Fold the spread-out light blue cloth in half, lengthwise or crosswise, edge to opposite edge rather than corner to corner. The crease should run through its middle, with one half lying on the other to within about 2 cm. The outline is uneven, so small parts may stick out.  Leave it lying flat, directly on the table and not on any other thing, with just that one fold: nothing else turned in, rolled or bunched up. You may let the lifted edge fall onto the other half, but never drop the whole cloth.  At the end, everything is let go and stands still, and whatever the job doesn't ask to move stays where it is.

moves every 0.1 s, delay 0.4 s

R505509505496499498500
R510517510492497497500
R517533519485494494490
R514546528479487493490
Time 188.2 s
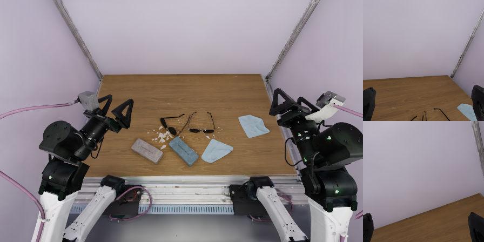C559 R576599329499499600591542501091 L448606332544497590585469457091

R509558534473479492485
R508564535471476491491
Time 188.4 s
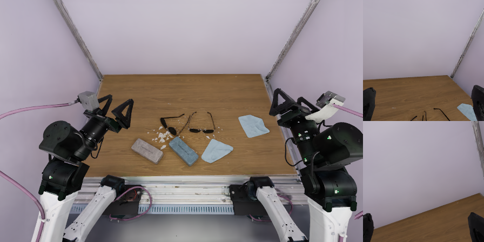C559 R579600330504500600591541497091 L448606332544497590585469457091

R510566532470476489486
R513560527472478487491
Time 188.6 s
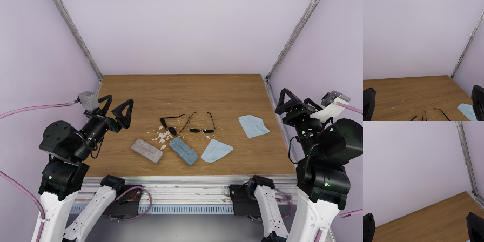C559 R586605333508509599592538489082 L448606332544497590585469457091

R516554523475480485486
R518552522476482484491
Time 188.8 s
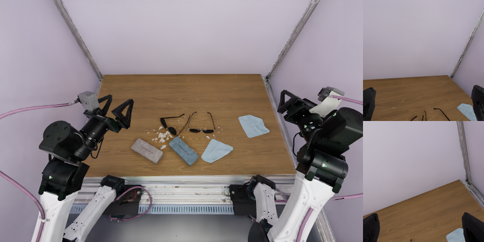C559 R590616340500526596593536490074 L448606332544497590585469457091

R520556521475483485487
R522555520475484484492
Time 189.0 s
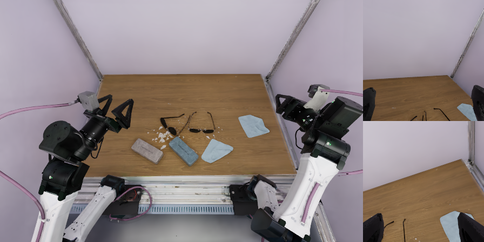C559 R593628346491544590594532493066 L448606332544497590585469457091

R524557519474485483486
R523559519473484483491
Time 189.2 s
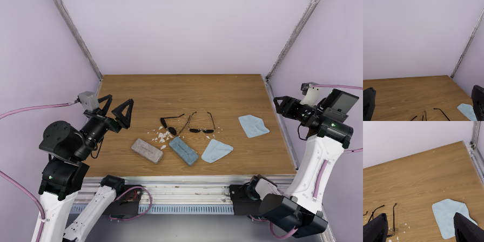C559 R596639352486557581596528497058 L448606332544497590585469457091

R521561517473484483493
R522561517472485483500
